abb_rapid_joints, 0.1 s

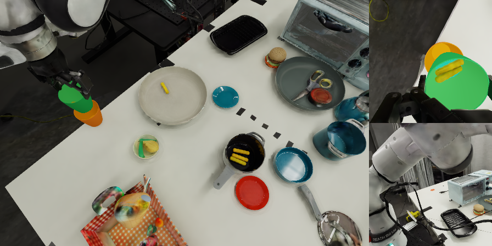R joints -35 62 -58 -72 52 107 -29, 245 -702 169, 0 1 -100, 90 44 1, 77. Camera 699 -755 654, -29 34 -89, 76 65 0
MoveAbsJ [-35.3,61.9,-58.0,-71.9,52.1,107.4,-28.8], vmax, fine, tool0;
g_MoveTo 77.1;

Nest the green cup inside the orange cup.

MoveAbsJ [-35.2,62.1,-57.9,-72.0,52.1,107.7,-29.1], vmax, fine, tool0;
g_MoveTo 36.7;
